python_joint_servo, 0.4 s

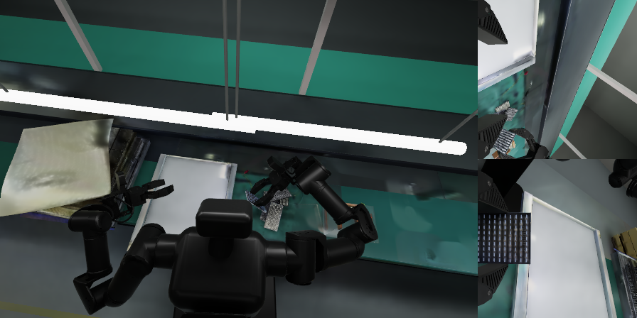R joints -29 -58 29 -123 -32 50 84, 301 -113 173, -39 68 -62, 91 19 -37, 67. L joints 27 29 55 -138 72 76 -40, 321 260 236, 56 -76 -33, -52 -63 58, 90. Camera -147 -40 1260, 52 0 -86, 5 -100 2
right.servo_j([-0.498, -1.015, 0.507, -2.144, -0.566, 0.869, 1.463])
right.gripper.move(0.067)
left.servo_j([0.464, 0.511, 0.966, -2.405, 1.262, 1.321, -0.690])
left.gripper.move(0.090)

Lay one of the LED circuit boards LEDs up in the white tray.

right.servo_j([-0.513, -0.954, 0.484, -2.065, -0.686, 0.997, 1.411])
right.gripper.move(0.056)
left.servo_j([0.475, 0.575, 0.846, -2.326, 1.379, 1.243, -0.619])
